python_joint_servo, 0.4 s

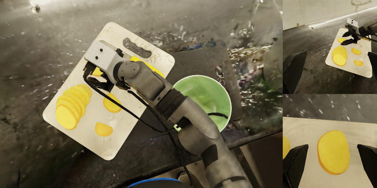R joints -83 -4 37 48 34 44 19, 398 98 12, 43 60 -68, 81 -58 0, 65. L joints 46 65 117 -22 -89 74 -41, 163 271 235, 87 -39 -30, -39 -92 5, 82. Camera 102 24 842, 25 -3 -97, -13 -99 0
right.servo_j([-1.445, -0.069, 0.641, 0.844, 0.587, 0.773, 0.325])
right.gripper.move(0.065)
left.servo_j([0.801, 1.133, 2.044, -0.392, -1.561, 1.288, -0.717])
left.gripper.move(0.082)

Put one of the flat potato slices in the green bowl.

right.servo_j([-1.433, -0.071, 0.642, 0.844, 0.581, 0.757, 0.328])
right.gripper.move(0.010)
